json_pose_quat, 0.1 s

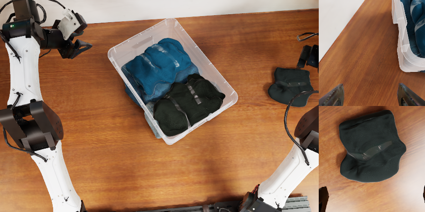R 396 -497 163, 13 -7 -99, -48 -88 0, 94. L 564 221 175, 39 -65 -65, -88 -46 -7, 56. Camera 39 20 903, 35 -3 -94, -8 -100 0
{"right": {"position": [0.396, -0.497, 0.163], "rotation": [0.019, 0.966, -0.246, 0.073], "gripper": 0.094}, "left": {"position": [0.564, 0.221, 0.175], "rotation": [0.188, 0.770, -0.484, 0.370], "gripper": 0.056}}

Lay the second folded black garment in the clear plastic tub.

{"right": {"position": [0.396, -0.497, 0.160], "rotation": [0.020, 0.966, -0.248, 0.071], "gripper": 0.095}, "left": {"position": [0.564, 0.221, 0.176], "gripper": 0.055}}
